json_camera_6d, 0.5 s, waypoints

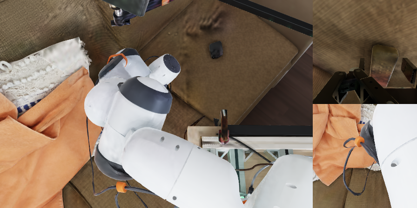R -122 -2 1354, -51 37 78, 22 93 -29, 61. Camera 1424, 0 -36 -93
{"arm": {"position": [-0.122, -0.002, 1.354], "rotation": [0.834, -0.021, 0.552, 0.219, 0.931, -0.294], "gripper": 0.061}}

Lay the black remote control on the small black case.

{"arm": {"position": [-0.122, -0.002, 1.353], "rotation": [0.833, -0.013, 0.553, 0.214, 0.930, -0.300], "gripper": 0.000}}
